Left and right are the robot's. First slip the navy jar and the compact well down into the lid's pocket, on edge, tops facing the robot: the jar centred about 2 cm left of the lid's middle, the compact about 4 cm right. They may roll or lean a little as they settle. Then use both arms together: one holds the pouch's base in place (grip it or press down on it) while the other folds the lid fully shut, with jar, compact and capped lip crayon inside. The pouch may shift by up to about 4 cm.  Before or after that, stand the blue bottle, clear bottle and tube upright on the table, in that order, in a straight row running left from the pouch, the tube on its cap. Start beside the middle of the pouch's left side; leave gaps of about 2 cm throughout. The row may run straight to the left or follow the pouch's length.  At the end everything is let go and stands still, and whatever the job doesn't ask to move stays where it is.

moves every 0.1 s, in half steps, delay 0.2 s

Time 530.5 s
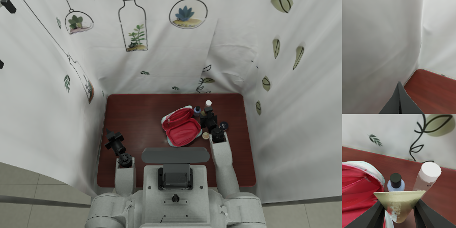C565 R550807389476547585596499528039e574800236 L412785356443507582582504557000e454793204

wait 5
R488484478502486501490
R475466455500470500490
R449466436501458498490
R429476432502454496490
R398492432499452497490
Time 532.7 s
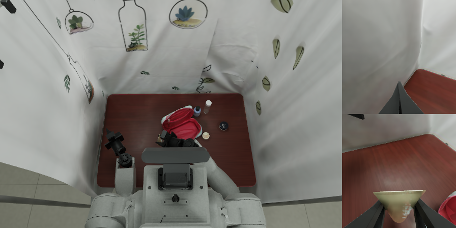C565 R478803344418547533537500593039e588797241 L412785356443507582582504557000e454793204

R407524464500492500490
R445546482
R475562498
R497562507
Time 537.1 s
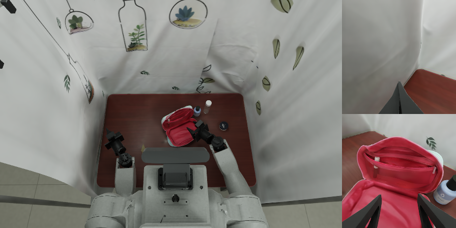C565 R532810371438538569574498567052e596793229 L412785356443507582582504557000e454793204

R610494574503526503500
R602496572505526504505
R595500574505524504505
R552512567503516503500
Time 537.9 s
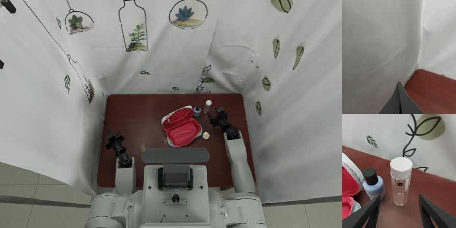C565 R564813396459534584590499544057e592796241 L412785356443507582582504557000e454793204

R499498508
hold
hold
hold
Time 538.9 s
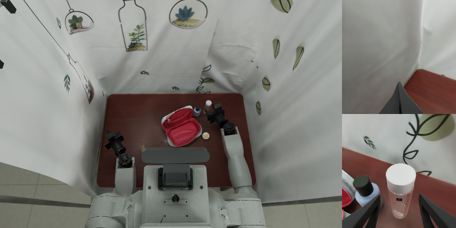C565 R561816403458534584589500545057e590797248 L412785356443507582582504557000e454793204

R497500512500500500468
R498500504500500500468
R500500500500500500480
R502500501500500500492
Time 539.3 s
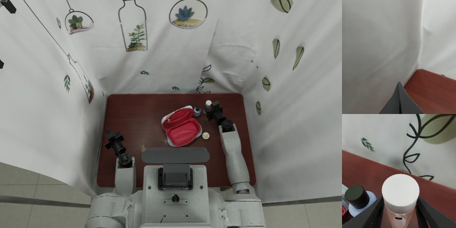C565 R559817408458533584589500545039e588797253 L412785356443507582582504557000e454793204

R501500498500500500492
R502500501500502500492
R503484497
R502468494
R506452492
R503434493
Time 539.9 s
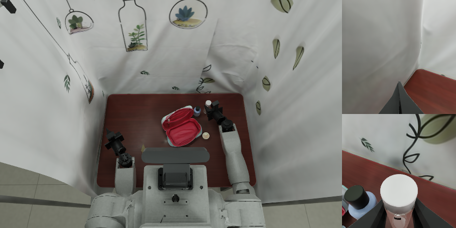C565 R559816408458534584590500545034e588797253 L412785356443507582582504557000e454793204

R505442493
R506454496
R503478497
R501490498
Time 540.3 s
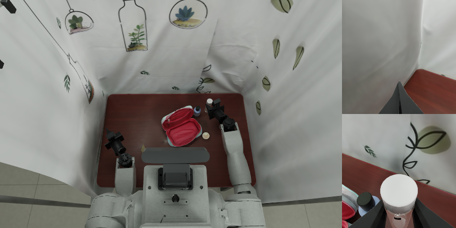C565 R560808406459535584590500544034e589797252 L412785356443507582582504557000e454793204

R500494500
R500494500
R500494500
R500494500
R502496501
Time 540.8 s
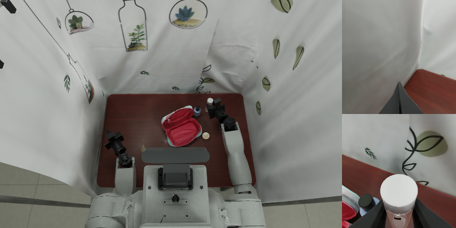C565 R560806406459534584590500544034e589797252 L412785356443507582582504557000e454793204

hold
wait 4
R491492470500494500490
R479482441500488500490
R465478407500480500490
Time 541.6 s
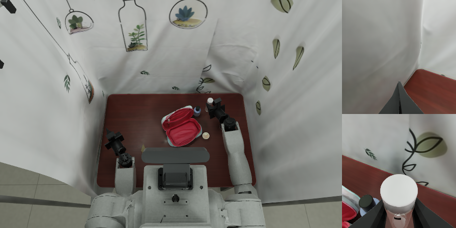C565 R560805406458534584590500545033e590797251 L412785356443507582582504557000e454793204

R456482391498478499490
R438486394498474499490
R424490406498472499490
R404498424498470499490
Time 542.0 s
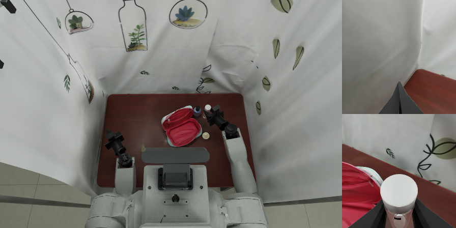C565 R554800392449533580584499554033e595795241 L412785356443507582582504557000e454793204

R393496434500468500490
R386502440501468498490
R389500443501470498490
R390498446501470498490
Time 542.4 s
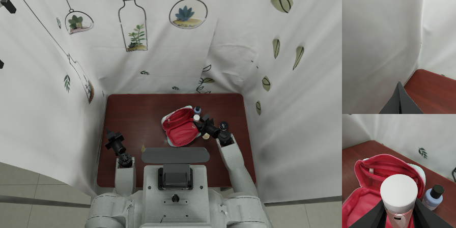C565 R536800375434534567571501570033e598793234 L412785356443507582582504557000e454793204

R390494448502468501490
R391496451503470499490
R391496451503470499490
R389500450502478501490
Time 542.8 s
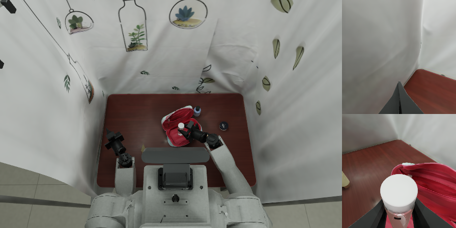C565 R510801361420534549552501585033e598793236 L412785356443507582582504557000e454793204

R387502453502484501490
R382508451502488501490
R381508447500488500490
R402518460500490500490
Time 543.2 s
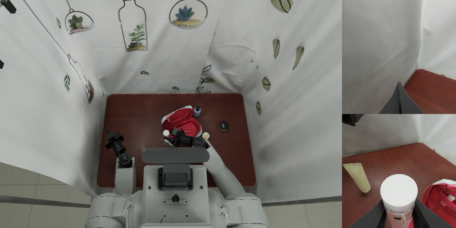C565 R489802350414535536539499592033e593795238 L412785356443507582582504557000e454793204

R420528469500492500490
R455546488
R481566499
R497562503
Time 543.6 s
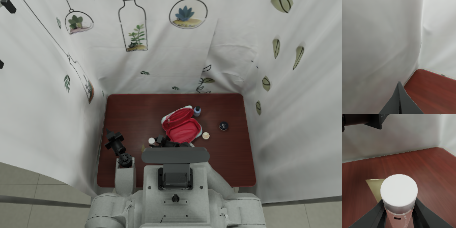C565 R470806341411533530531499595033e585798239 L412785356443507582582504557000e454793204

R498554499
R497534497
R493514495
R495510496
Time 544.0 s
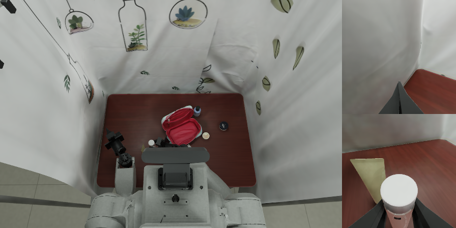C565 R470817342411535531532499595033e583798238 L412785356443507582582504557000e454793204

R496506498
R496504498
R494504498
R497504497
R496502498
R497502497
R497502497
hold
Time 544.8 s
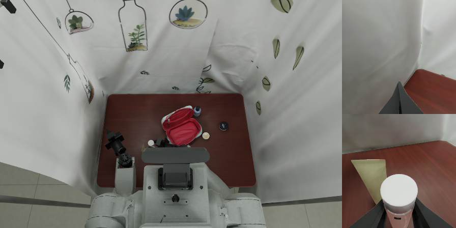C565 R469817342411534531532499595033e583798238 L412785356443507582582504557000e454793204

hold
hold
R500502500500500500518
R500502500500500500518
R500502500500500500514
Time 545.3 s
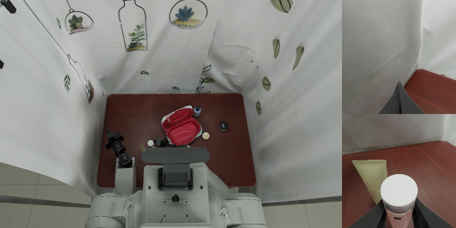C565 R469817342411534530532499595035e583798238 L412785356443507582582504557000e454793204

hold
hold
hold
hold
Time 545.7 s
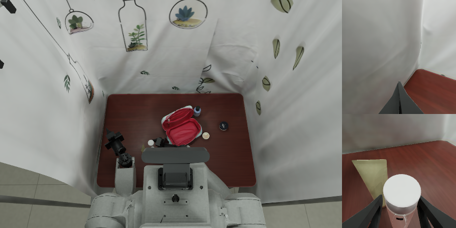C565 R469817342411534530532499595049e583798238 L412785356443507582582504557000e454793204

R510494498
R518488494
R535478489
R547466485
R554462484
R553464481
R564480507496508498500
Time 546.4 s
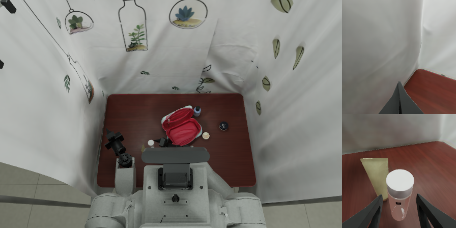C565 R475813340411534531532498595049e587797235 L412785356443507582582504557000e454793204

R576496536496518498500
R593504562497528497500
R600508567495532496500
R604508567493532495500
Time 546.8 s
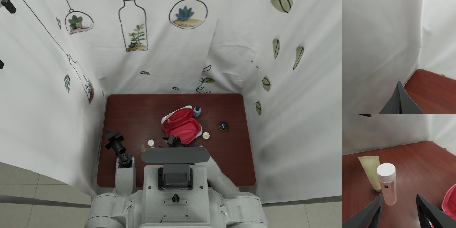C565 R488808344414534538540499592049e593795232 L412785356443507582582504557000e454793204

R602506568493532495500
R601506570495532496500
R601506570495532496500
R601506570494532498500
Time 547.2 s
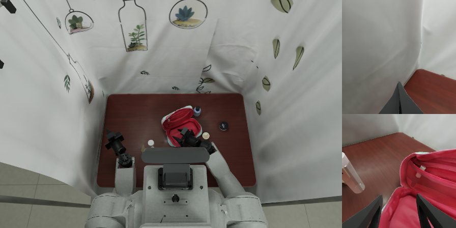C565 R510810359426538555560499580049e594794229 L412785356443507582582504557000e454793204

R601506570494532498500
R601506574495532496496
R599504575495532496500
R592500577497532497500
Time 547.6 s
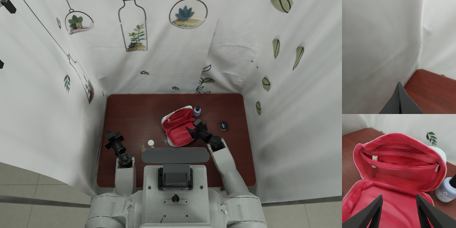C565 R531812372442543569577500564049e592795231 L412785356443507582582504557000e454793204

R585500576498532499500
R543512570497520501500
R508520564499508502500
R489514547
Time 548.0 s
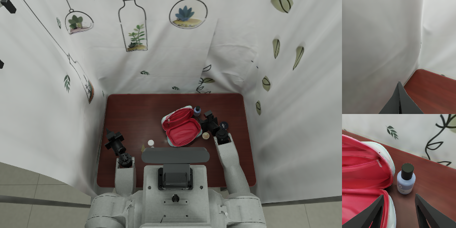C565 R549814387460546579589499546046e588797237 L412785356443507582582504557000e454793204

R491506533
R497500518
R497496507
R498496504
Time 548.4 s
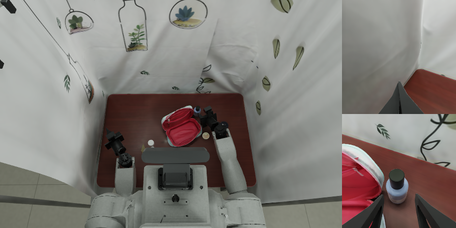C565 R549817395461546580590500544046e585798244 L412785356443507582582504557000e454793204

R500496504
R500496504
R501496503
R501496503
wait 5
R494504510
R489508521
R482510534
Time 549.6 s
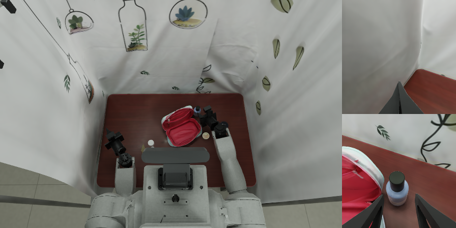C565 R548817395461546580590500544046e585798244 L412785356443507582582504557000e454793204

R480508539
R484506533
R490504524
R494504510500500500491
